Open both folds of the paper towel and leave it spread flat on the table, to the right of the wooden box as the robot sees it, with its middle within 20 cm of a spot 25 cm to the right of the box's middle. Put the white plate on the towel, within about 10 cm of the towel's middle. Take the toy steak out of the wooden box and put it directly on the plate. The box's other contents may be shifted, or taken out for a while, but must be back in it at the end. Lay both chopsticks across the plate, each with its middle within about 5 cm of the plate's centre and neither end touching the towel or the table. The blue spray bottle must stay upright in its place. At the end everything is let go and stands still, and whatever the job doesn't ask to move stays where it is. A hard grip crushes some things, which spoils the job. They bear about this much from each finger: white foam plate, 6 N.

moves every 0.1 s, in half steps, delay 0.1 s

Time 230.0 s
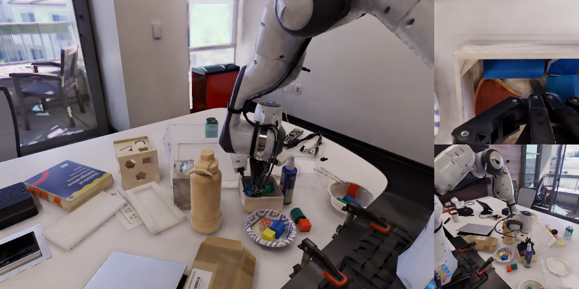C528 R536657448495600505494494600000e548498384

R540488500506520498500
R536488500504516496500
R534488498504512496500
R534488498504512496500
R532488498504510496500
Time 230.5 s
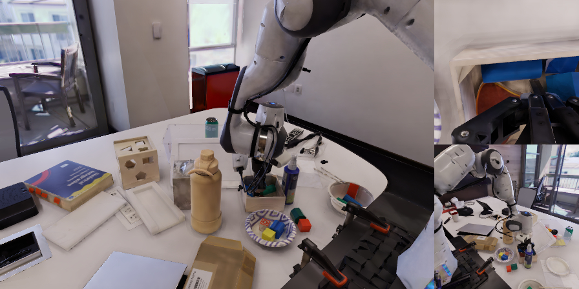C528 R537657448495600507502493600000e548498384

R532488498504510496500
R530488496504508498500
R520488495
R508488496
R498488496
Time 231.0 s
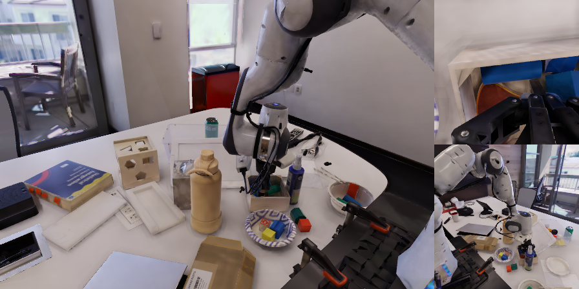C528 R542656448498600509506491599000e548498384

R492488496
R492490498
R490494501
R488496501
R490500501
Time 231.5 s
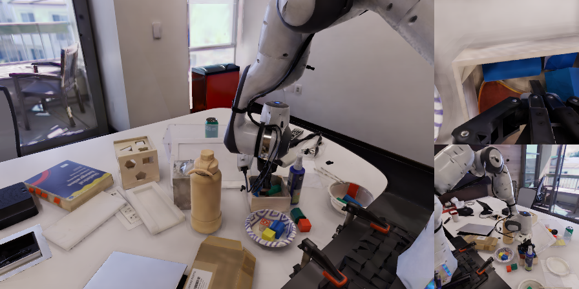C528 R542655448498600509507491599000e548497384

R494502500
R498504500
hold
hold
hold
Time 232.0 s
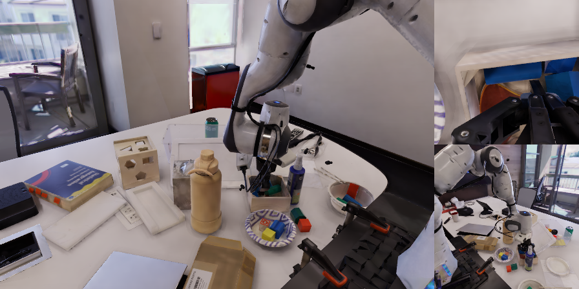C528 R541655448497600509507492599000e549496384

hold
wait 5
R496502502
R494502502
R488502501
R482500499498502500500
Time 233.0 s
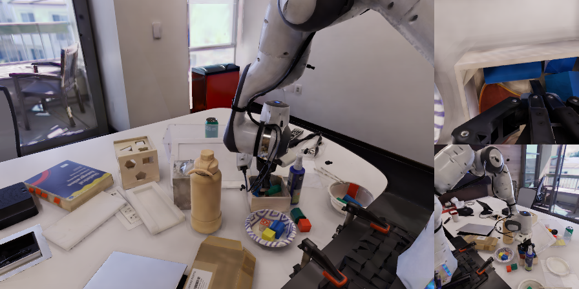C528 R541655448497600509506491599000e549496384

R476502499496504502500
R472502500494506504500
R468502500492508504500
R466502500492508504500
R466502502492508504500
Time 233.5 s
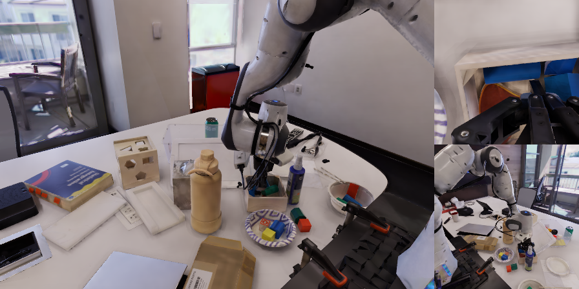C528 R537655448494600506507494600000e549496384

R468502502494508502500
R468504502494510502500
R470504502494510500500
R470506502494508500500
R470508502494508500500
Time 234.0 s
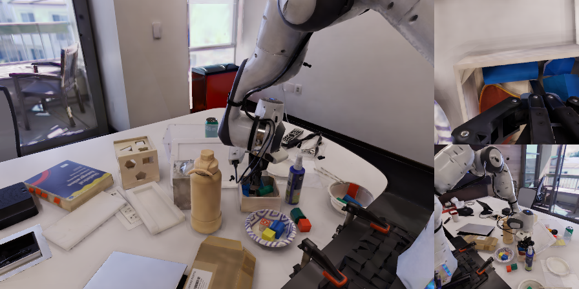C528 R532654448490599503510498599000e549496384

R476508501496506498500
R482510501496506498500
R488512501498504496500
R494512498498504496500
R496512498498504496500
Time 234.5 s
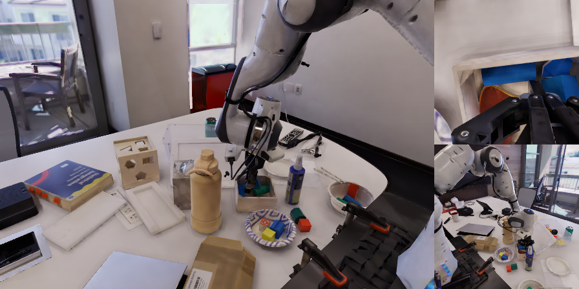C528 R529653448488599501512500599000e548497384

R496512498498504494500
R496512498498504494500
R496512498
R496510498
R498508498
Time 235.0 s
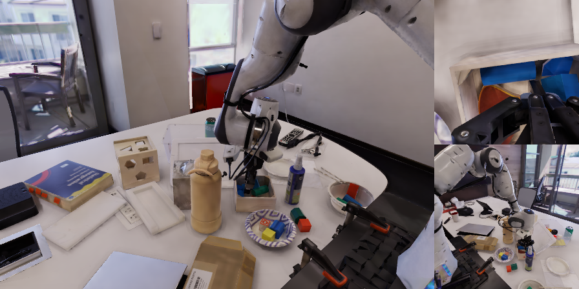C528 R528654448489599501513501599000e547498383

R502502500
R504496504
R504492506
R504490504
R504492502
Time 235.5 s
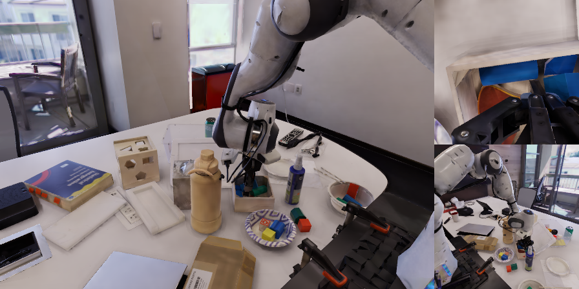C528 R528656448490600500513501599000e546499383

R504492502
R504492502
R504492502
R502492500
R502494498
R502496498
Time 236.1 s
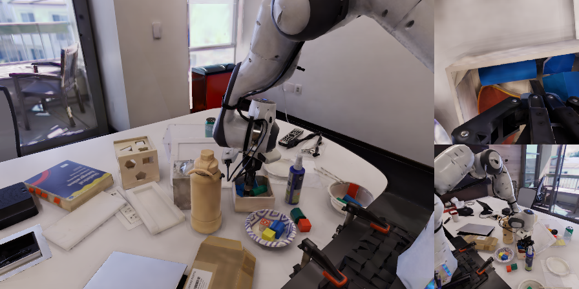C528 R528655449490600501513500599000e546499383

R502496496
R502498494
R502500494
R502500494
R500502494
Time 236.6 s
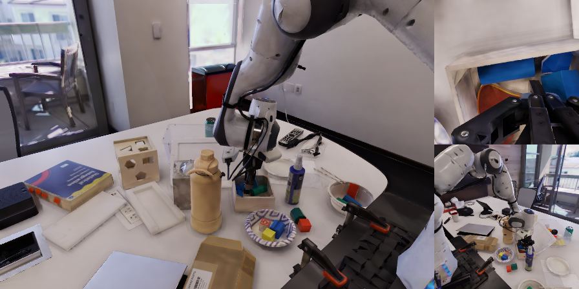C528 R528655449490600501514500599000e546498383

R498502494
R498500496
hold
hold
hold
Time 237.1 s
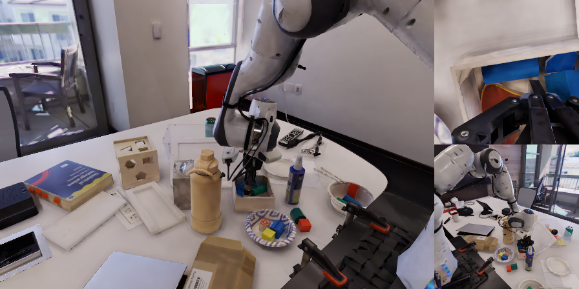C528 R528655448490600500514501599000e546498383

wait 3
R500498500
R500494500
R500484500
R500474500
R500468500
R502464500
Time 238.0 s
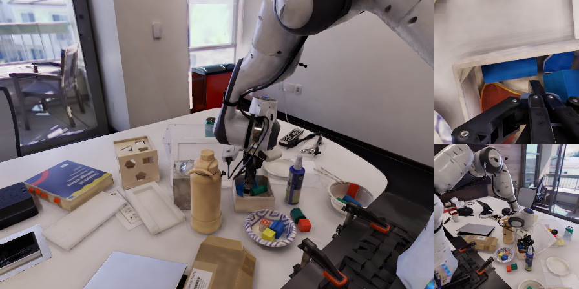C528 R528653448490599501513501599000e547497382

R504468500
R504474498
R504484496
R504492494
R502498494
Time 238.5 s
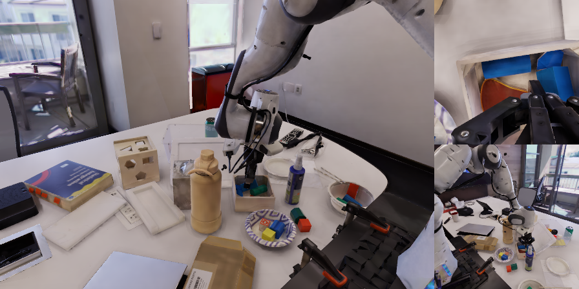C528 R528648449489599502513500599000e548493381

R502500494
R500500496
hold
hold
hold
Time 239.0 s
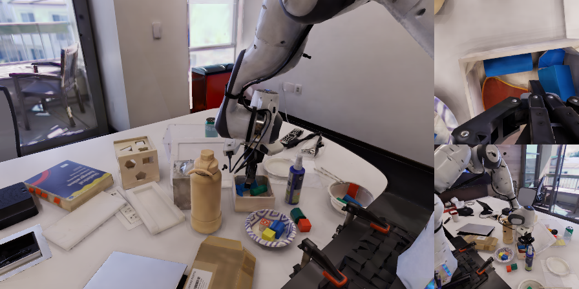C528 R528648448489599501512500599000e548493381

hold
hold
R502504502
R502504502
R502504502
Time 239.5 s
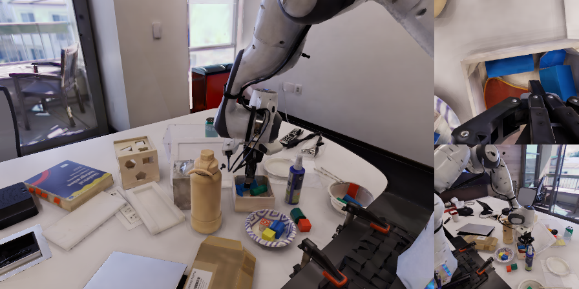C528 R528648448490600501513501599000e547492380

R502504502
hold
R506504498
R512502495504500500500
R525502489506500498500
R535500486510500497500
R545500489512500497500
R550498491512500497500
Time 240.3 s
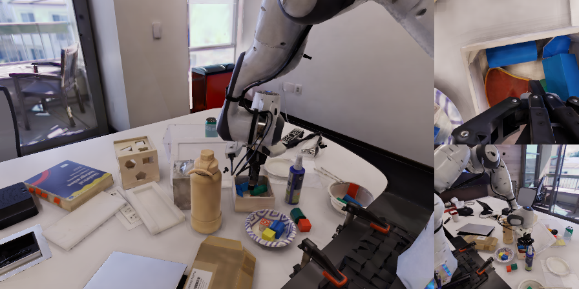C528 R532649447493600502514499599000e547493380

R550498497510498499500
R546500503508498500500
R532500506506498502500
R520500507506498504500
R508498506506498504500
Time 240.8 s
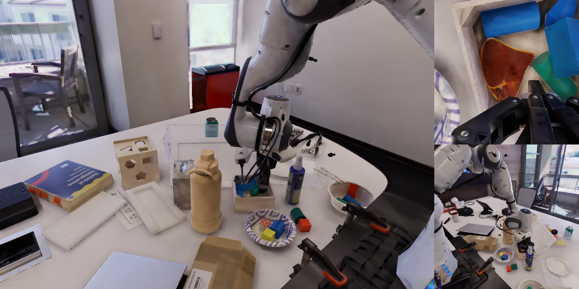C528 R541651446496600505515495599000e549493382

R502496504504498504500
R498494502504496504500
R498494502504496504500
R498494502504496504500
R498494504
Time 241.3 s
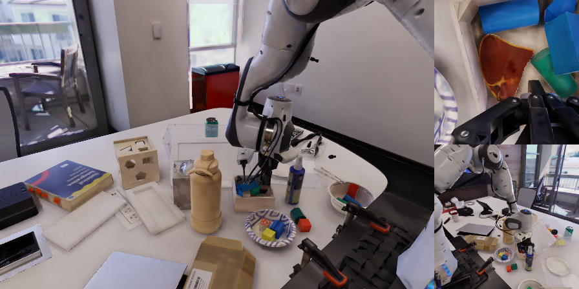C528 R542651446495600506515495599000e550493383

R500494504
R500492502
R498492500
R498494498
R498496498
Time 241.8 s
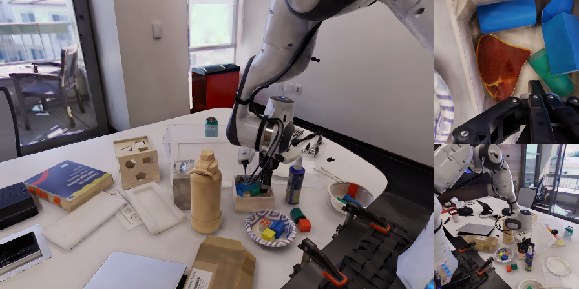C528 R542651447494600507514493599000e551492384

hold
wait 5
R500492500
R498484500498500498500
R498466502496500496500
R496448502494498494500
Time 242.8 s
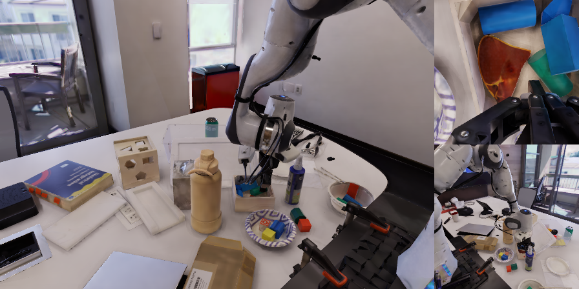C528 R542650447494600508513493599000e551491383

R490440501492484492540
R486436499489470491540
R482450499487448491540
R482464501487432489540
R484480505487414489540
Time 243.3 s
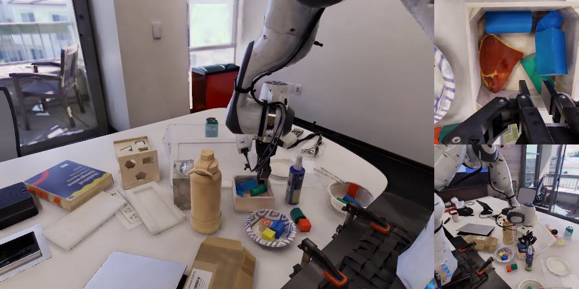C528 R539641448496600503495497600025e550486378

R483490511489404491540
R481498519489398491540
R479502523489396491535
R481508527491394490526
R482516529491394490517
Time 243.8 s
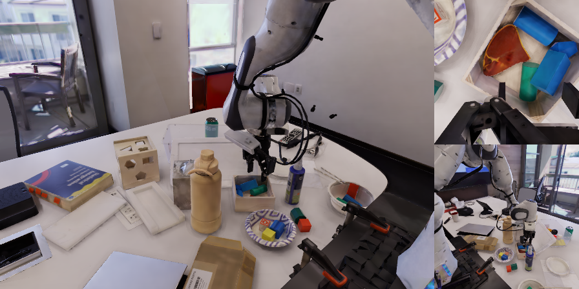C528 R536638449502600498438503579069e551485378

R484522529491394490508
R486530529493394488500
R488532529493402488500
R489532527495410488500
R493530524495432490500
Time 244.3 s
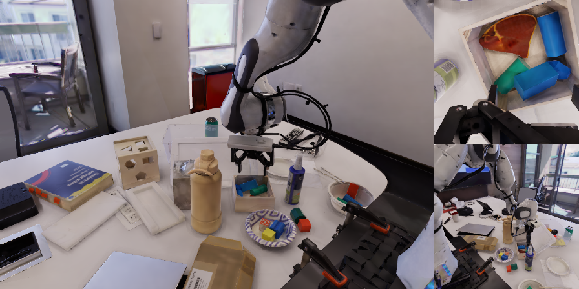C528 R533638452508600499403508524082e552486380

R495526522498448492500
R497522520498468494500
R499520518500482496500
R499518516500490496500
R501518516500494496500
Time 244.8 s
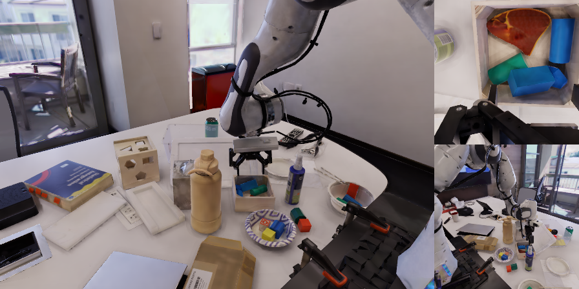C528 R532640453511599500401511499082e552488382

R501518514
R501518514
R501516512
R500512508
R500506504
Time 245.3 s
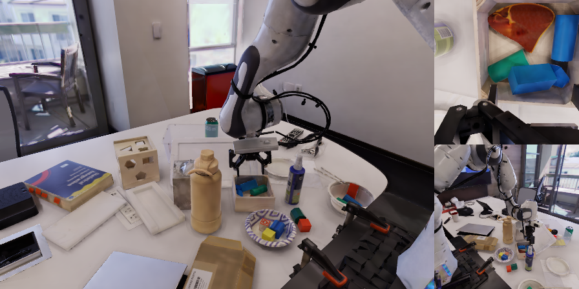C528 R532641455512599501401512496082e552489383

hold
R498496498
R500494496
R500496496
R502496496
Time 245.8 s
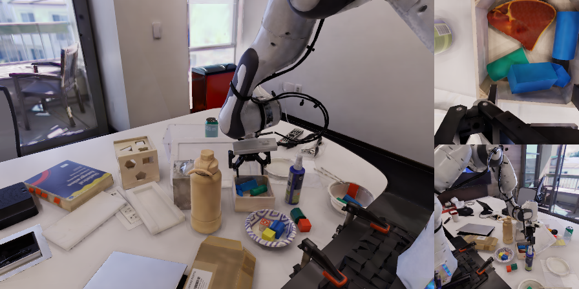C528 R532642456512599500401512496082e552491383

R502496496
R502496496
R502496496
R502496496
R502496496
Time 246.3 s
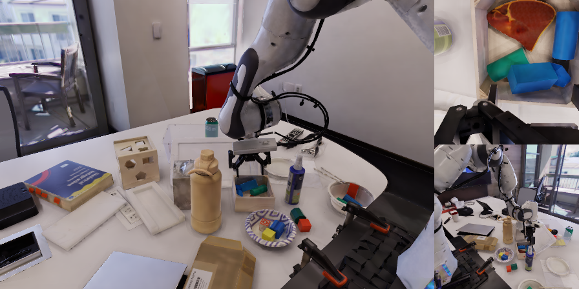C528 R532642456512599500401512496082e552491383

R500498494500500500487
R497502490500502500487
R497510488500502500490
R497518486
R497528488
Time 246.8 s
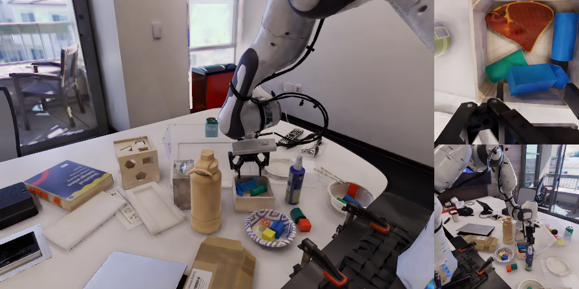C528 R531643455512599500401512497069e551491383

R500538494
R500538498
R500538504
R497530510
R495522514
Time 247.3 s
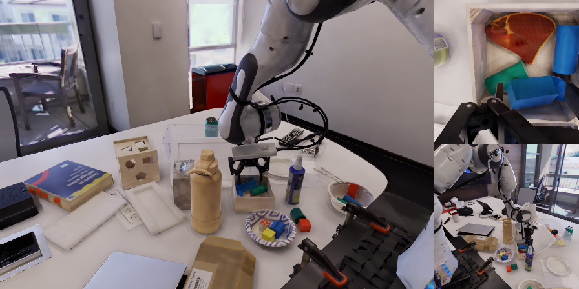C528 R532646452513599498401513497070e551492384

R493518516
R493514516
R493514516
R493514516
R495514514
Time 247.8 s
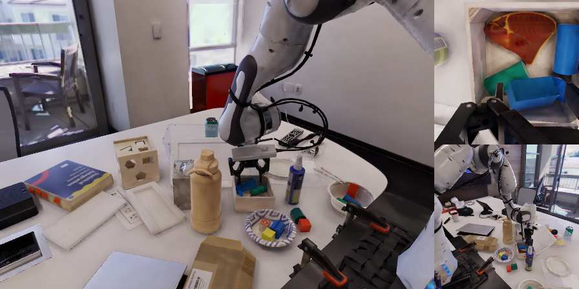C528 R532647452513599499401513497070e551493384

R497512510
R498508504
R498504502
hold
R498496498
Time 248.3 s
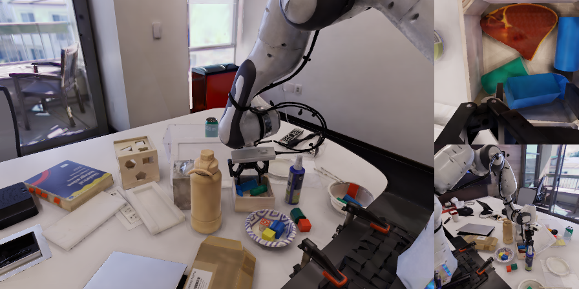C528 R531649454513599500401513498070e550495385

R500496498
R500496498
R502496496
R502496496
R502496496
R502496496
R502496496
R502498498
R502500498
R502504498
R502508498
R502512498
R504514500
R504516500
R504516502
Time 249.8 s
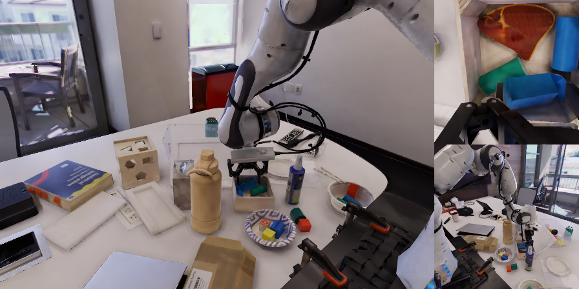C528 R531649454512599500401512498070e550496385

R504514502
R502514502
R502512504500498500483
R502512504500498500483
R500510506500498500485
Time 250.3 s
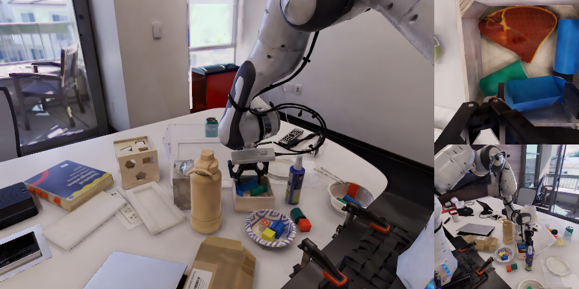C528 R531650453512599499401512498062e550496385

R500508506502500500495
R500510504
R500510504
R500510504
R500510504
R500510504
R500508504
R500508504
R500504504
R500500504
R500486504
R502472502
R502444502
R504418500
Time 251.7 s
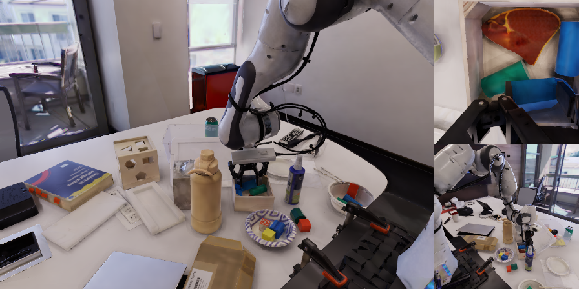C528 R531650454512599500401512497052e550495385

R506394496
R509380483
R512392471
R514406465494498496500
R516434463494498496500
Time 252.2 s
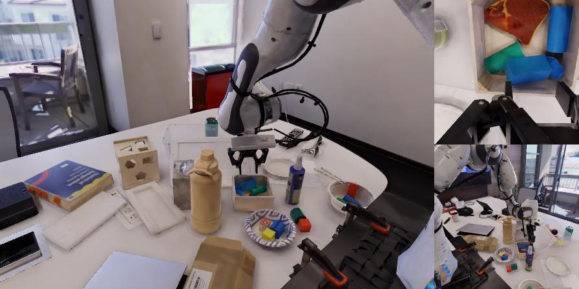C528 R530638457510599502401510499052e552488382

R518454467494498494500
R520468469496498494500
R519472473496498494500
R517472475496498494500
R515472477496498494500
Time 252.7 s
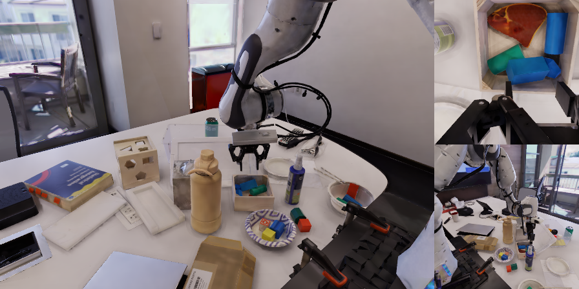C528 R530634456510600501401510499052e554484380

R511472479498498496500
R507478484
R503486490
R502496496
hold
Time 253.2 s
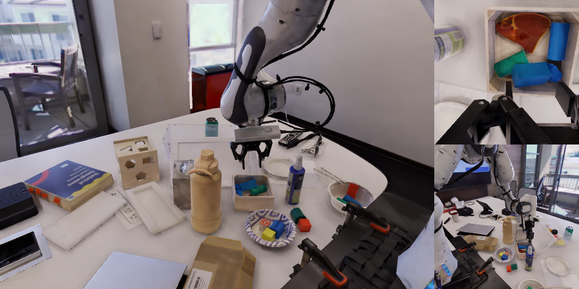C528 R532630453512599500401512497052e554481378

R500506504
R498508504
R498506506
R498506506
R498506506
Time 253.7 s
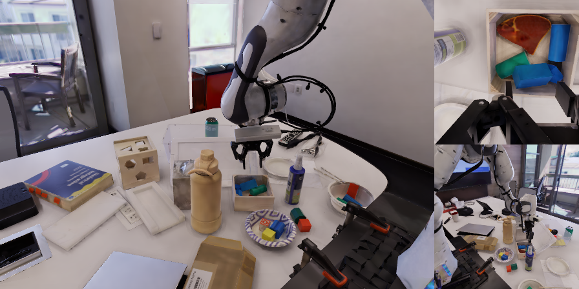C528 R532630452512599500401512497052e555480378

R498506506
R498506506
R496506506
R496506506
R496504506
R496502506
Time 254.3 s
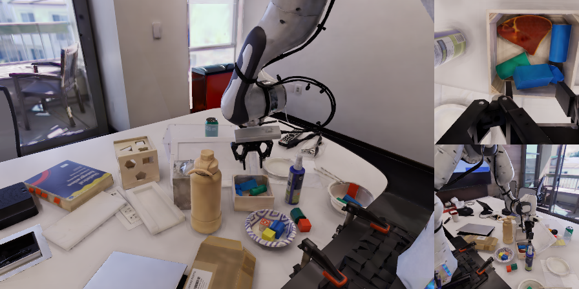C528 R532631452512599500401512498052e554481378

R496502506
R498500504
hold
hold
hold
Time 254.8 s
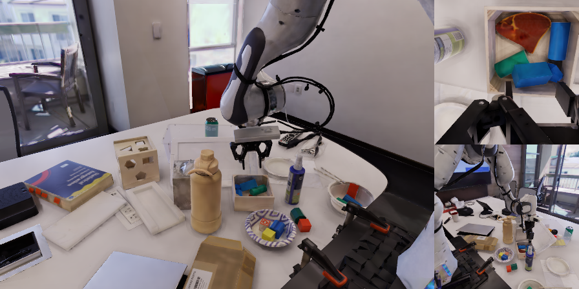C528 R532631453512599500401512498052e554481378

R500510500498500500519
R498520502498500500519
R494544504496502500517
R490566505494502500507
R488578505494502500500
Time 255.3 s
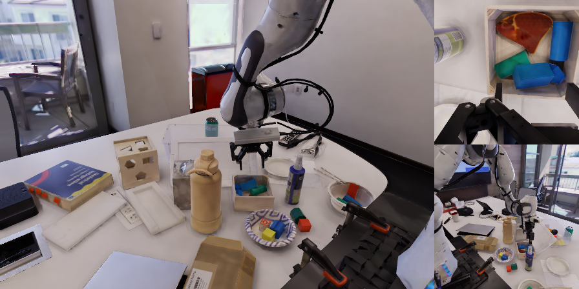C528 R532633453513599500401513498072e553484379

R488582505494502500500
R488574505
R488564505
R488552505
R490542503
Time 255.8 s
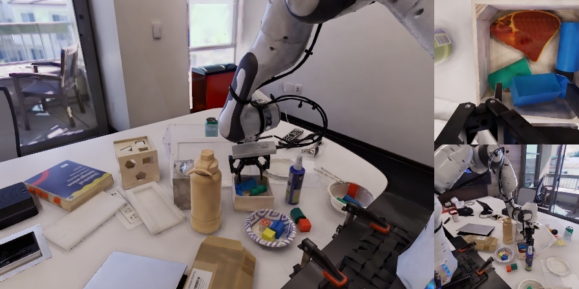C528 R532646454514599497401514497071e551493384

R490534503498504504500
R492528500498504504500
R492522498498502506500
R492518498
R494512496
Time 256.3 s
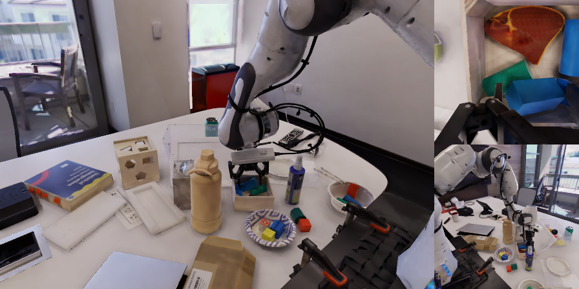C528 R532652454514599497401514498071e550498386

R494508498
R494504498
R494502498
R494502496
R494502496
R494502496
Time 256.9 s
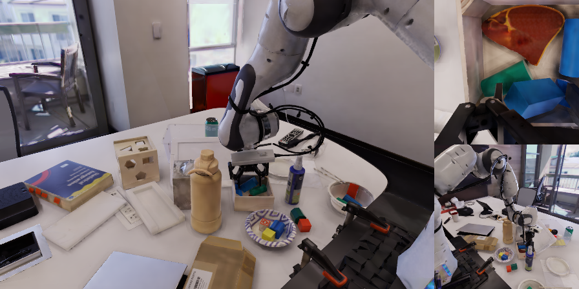C528 R532653454513599497401513499071e550499387

R496502498
hold
hold
hold
hold
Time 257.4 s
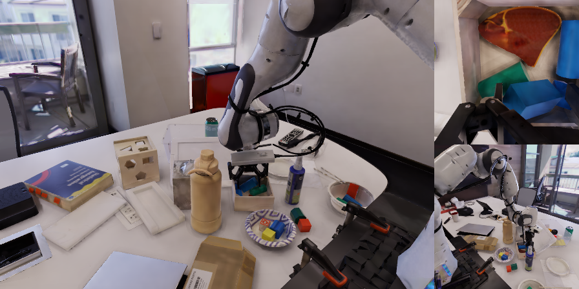C528 R531653454512599496401512498071e551499387

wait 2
R502500500
hold
R504500500
R506500500
R506500500500502498505
R506498500500502498505
R506498498500500498506
R506498500
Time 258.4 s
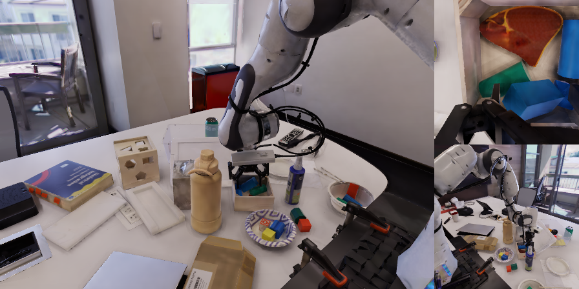C528 R531653454512599496401512498077e551499387

R506498500
R504498500
R504498500
R504498500
R504498498
R504498498
R502498498
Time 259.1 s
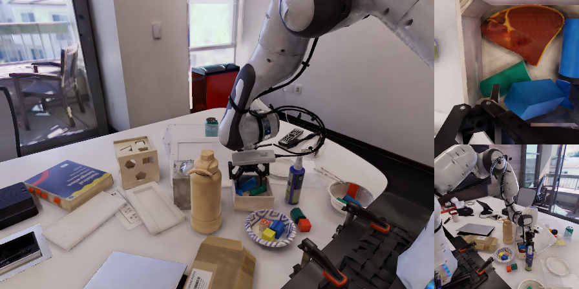C528 R532653454512599496401512498078e551499387

R502498496
R502498496
R502498496
R502498496
R502498496
R502500496
R502500498
R502500498
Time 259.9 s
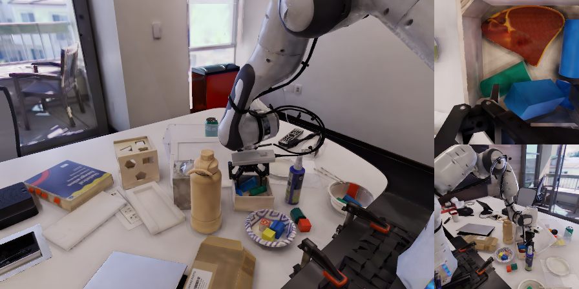C528 R532653454513599496401512498078e551499387

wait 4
R500496500
R500494500
R500488502
R498482502
R498480502
R496478500
R494480500
R494484498
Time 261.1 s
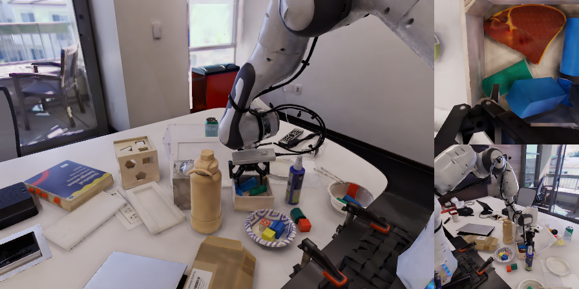C528 R532652455513599497401513497078e551498387

R494486496500500502492
R492488496500500502492
R492488496500500500490
R490488497
R492488496
